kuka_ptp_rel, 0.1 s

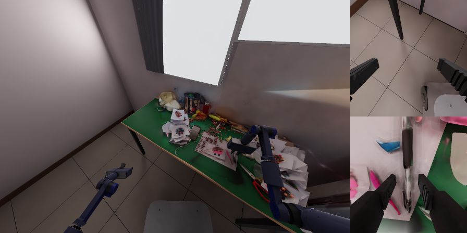R joints -58 79 100 -94 9 110 8, 535 -431 19, 0 0 -100, -30 -95 0, 31. L joints 75 88 -78 -81 8 45 -17, 463 437 -138, 56 1 -83, 1 -100 0, 82. Base. Camera 176 -1 746, 72 3 -69, 2 -100 -2

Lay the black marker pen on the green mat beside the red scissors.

R: PTP_REL {A1 -0.06, A2 0.01, A3 -0.01, A4 0.10, A5 0.00, A6 -0.16, A7 0.00}
R: GRIP(30.0)
